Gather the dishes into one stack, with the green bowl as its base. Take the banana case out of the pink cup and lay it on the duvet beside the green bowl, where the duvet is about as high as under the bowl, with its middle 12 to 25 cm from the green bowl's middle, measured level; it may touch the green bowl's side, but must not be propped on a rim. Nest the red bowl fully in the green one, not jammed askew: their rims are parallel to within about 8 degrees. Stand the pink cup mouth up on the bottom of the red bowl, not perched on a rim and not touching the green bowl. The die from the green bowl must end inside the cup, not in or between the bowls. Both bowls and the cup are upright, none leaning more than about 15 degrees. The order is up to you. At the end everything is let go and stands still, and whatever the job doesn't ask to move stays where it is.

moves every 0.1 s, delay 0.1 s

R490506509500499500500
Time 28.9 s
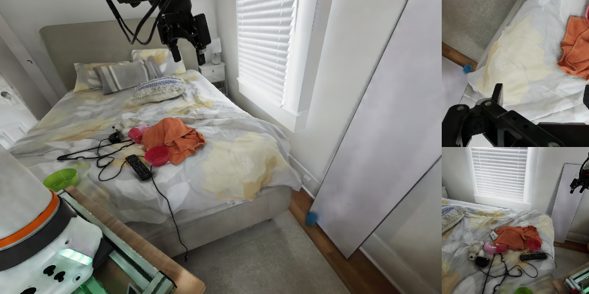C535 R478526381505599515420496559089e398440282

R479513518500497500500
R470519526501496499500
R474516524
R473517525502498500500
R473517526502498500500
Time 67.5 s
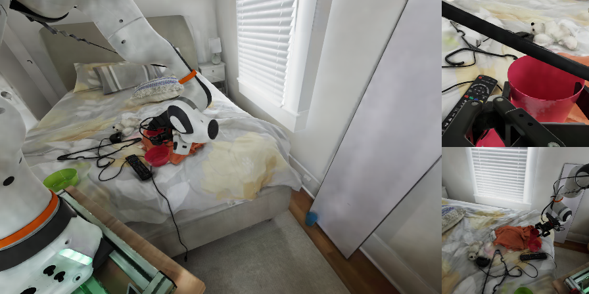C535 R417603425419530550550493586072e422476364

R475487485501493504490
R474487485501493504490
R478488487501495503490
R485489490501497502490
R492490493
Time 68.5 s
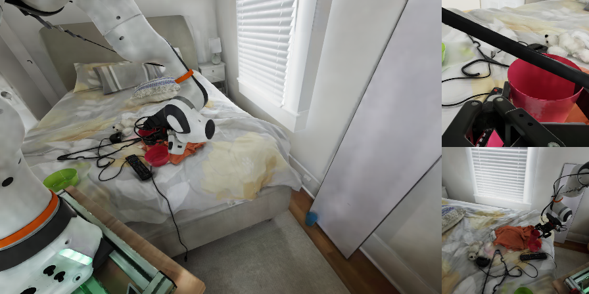C535 R410598421414526545545494589072e423474362

R502504500
R502504501
R502504501
R502504501
R502504501
R502504501
R501504501
R501503501
R500503501
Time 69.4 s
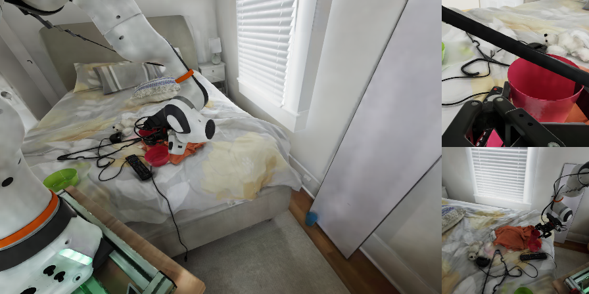C535 R410599421415526545545494589072e423474362

R500502501
R500502501
R500502501
R502514499499500501490
R505525497
R506533495499500502490
R508537495499501503490
R507535497500501504490
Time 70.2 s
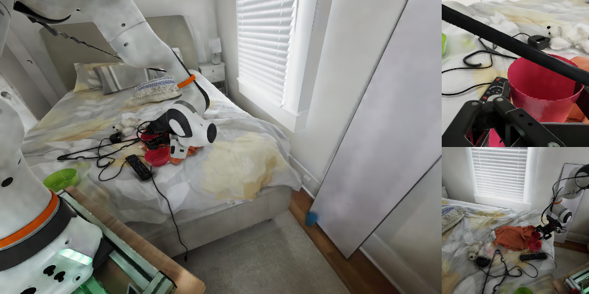C535 R412606419415528544544496590072e424478364

R505530501501502504490
R502525504502502505490
R501521506502502505490
R500517507502502504490
R500515508502503504490
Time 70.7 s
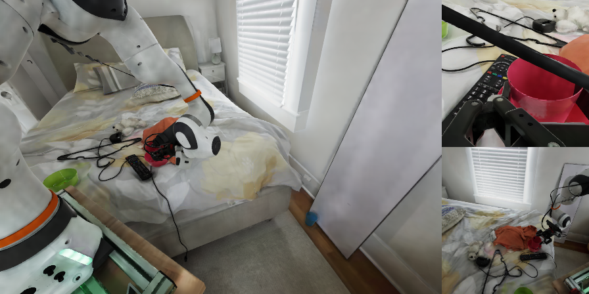C535 R414618416414529542544498590072e427489369

R499508508503503504490e512514502
R499502508503503504490e511509500
R499498507503503504490
R500498506502503503490
R499498506502502503517
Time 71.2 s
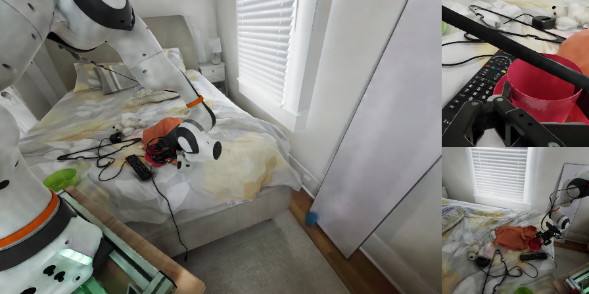C535 R414622417414528543544498590072e428493370

R499498506502502502517
R499498505502502502517
R500498503501502502511
R500498502
R500498501
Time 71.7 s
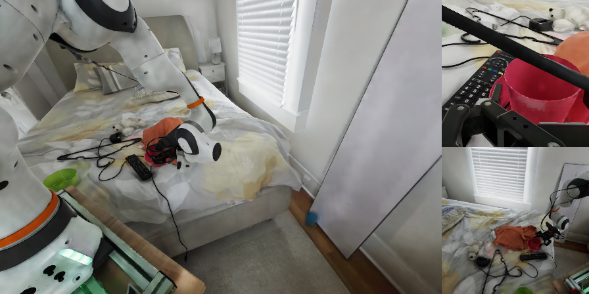C535 R414622418414526544545498589089e430493370

R500498500
hold
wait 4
R500484500
R500468500
R497452499499499498500
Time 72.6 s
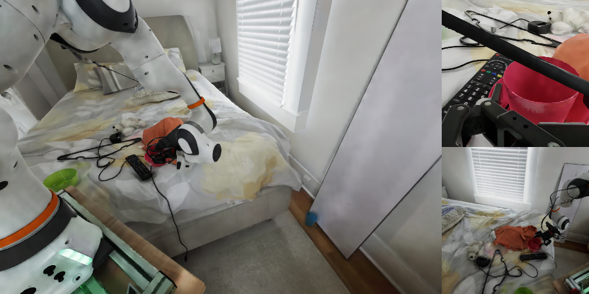C535 R414621418414524545546497589089e429492369

R494439496498498496500
R479434488495495489494
R465435482492492483494
R454447477490491479490
R447457475489491477495e451417441
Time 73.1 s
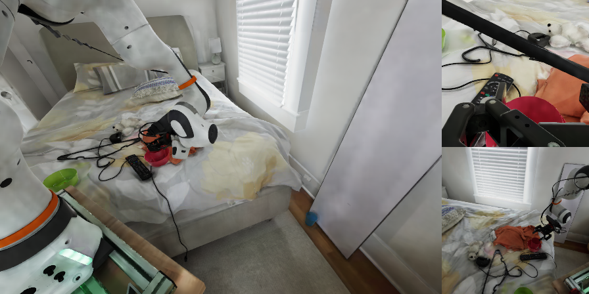C535 R410604420415531542542493590082e423477363

R455469474491493481495e463435446
R458481472492493482495
R460491471492494482495
R463497473492494483495
R459500474492494482495
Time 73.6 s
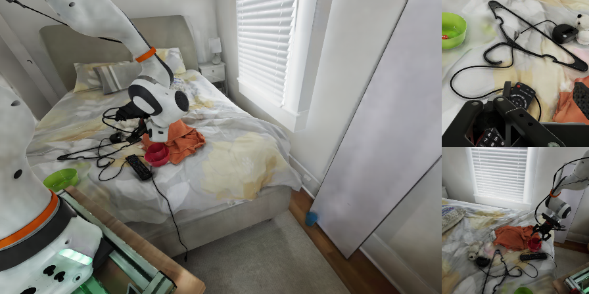C535 R393597415421553531531491595072e408458349

R458500475493493482495
R460500477493494482500
R460500477494494482495
R460500478494494482495
R463499479495495483500
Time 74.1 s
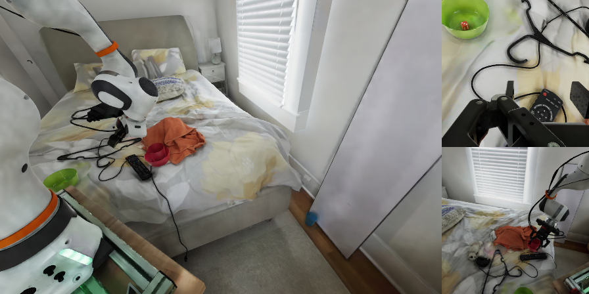C535 R377599409431569519520493598064e399452342

R462500479495495482495
R462500479495494481495
R465500481495494482500
R465500481495494481495
R465500483496494481495
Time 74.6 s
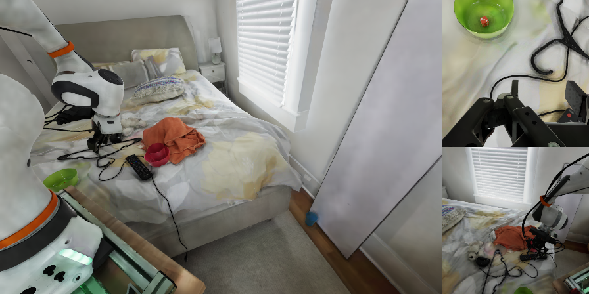C535 R360602402444583508510497599056e390450336

R467499486497495482500
R464499488497495482495
R463500489497494482495
R464501492498495483500
R463505493498495482495
